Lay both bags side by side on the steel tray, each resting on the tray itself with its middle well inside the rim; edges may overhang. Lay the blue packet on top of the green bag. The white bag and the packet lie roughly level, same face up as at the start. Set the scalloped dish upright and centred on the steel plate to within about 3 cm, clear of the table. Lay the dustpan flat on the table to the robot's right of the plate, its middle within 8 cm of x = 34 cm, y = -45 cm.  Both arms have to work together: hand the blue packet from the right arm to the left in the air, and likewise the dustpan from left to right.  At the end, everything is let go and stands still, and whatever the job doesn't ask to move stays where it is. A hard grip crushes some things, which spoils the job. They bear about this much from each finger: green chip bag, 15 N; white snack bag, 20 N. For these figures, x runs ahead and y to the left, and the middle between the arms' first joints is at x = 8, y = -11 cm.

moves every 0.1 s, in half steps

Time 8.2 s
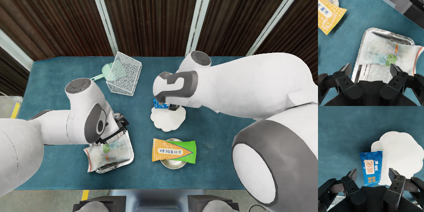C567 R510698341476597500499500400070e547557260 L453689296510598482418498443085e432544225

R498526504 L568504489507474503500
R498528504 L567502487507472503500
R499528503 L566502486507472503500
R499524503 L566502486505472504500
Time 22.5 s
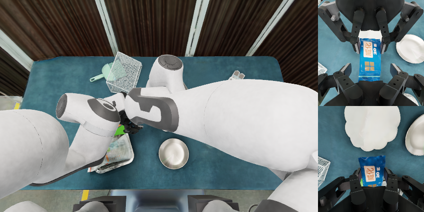C567 R486682319477597491533499406048e543549243 L477683315553582519533500406081e434545231

L498504501500498500460
L496502500500500500460
L496502500500500500460
L496502500500500500467
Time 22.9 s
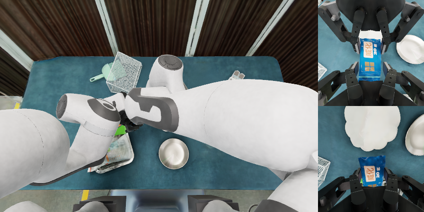C567 R486683319477597491533499406048e543549243 L476683315554582519534500406049e434545231

L496502500501500502476
L497502499499500503485
L497502499499500503487
L497502499498500501487
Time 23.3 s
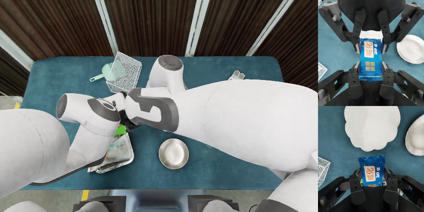C567 R486683319477597491533499406048e543549243 L476683316553582519534500406043e434545231

L497502499500500500487
hold
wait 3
R500500500500500500527
R500500500500500500527
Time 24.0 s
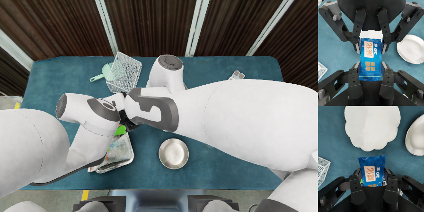C567 R486682319477597491533499406052e543549243 L476683315553582519534500406043e434545231

R502500499500500500527
R502502499500500500519
R515496502500500500510 L488500500
R524484509 L475502497
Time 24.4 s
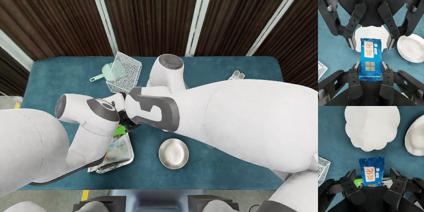C567 R487681319477597491533499406075e544549242 L474683315553583519534500406043e434545231

R544474515496504500500 L453504491
R553470517489508502500 L442502489
R556486522481516504500 L434504488
R548500522474524504500 L434504488
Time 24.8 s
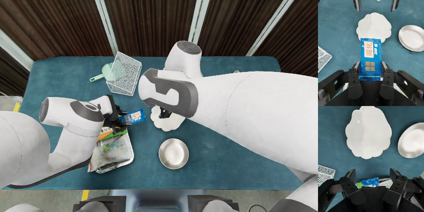C567 R498677323474595484523490403075e547548242 L462685314553583519534500406043e430545229

R539516518472526503500 L437506489
R531518521473524505500 L437504489
R531518521473524505500 L436504487
R535516519472526503500 L436504487
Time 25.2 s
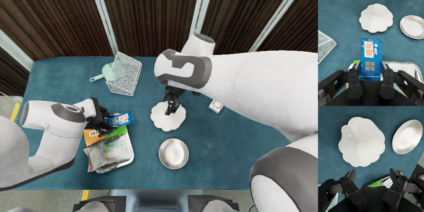C567 R506680327467590470505470405075e549552252 L448686312553583519534500406043e427545228

R533516520472526503460 L436504487
R530516519473524505460 L437504489
R530516519473526505460 L437508489
R533518520473526505462 L437510489
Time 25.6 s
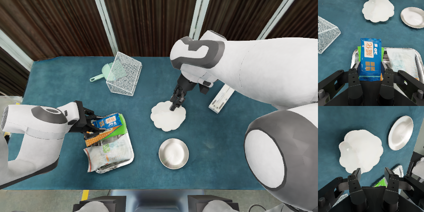C567 R513684330458581460488451413048e553558262 L434687309553582520534500406043e424545229

R532516518473524505472 L451524492
R532516518473526505481 L465536496
R531516521473526505490 L487540498
R533516520473526505500 L498534501
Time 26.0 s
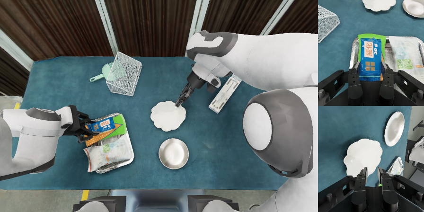C567 R520687333447571454474434429024e557565270 L428694308553583519534500406043e426547238

R533516520470524504500 L504524502
R533516520472524503500 L502524503
R531516521473526505500 L502514503500502500527
R531516521473526505500 L502502503500502500527
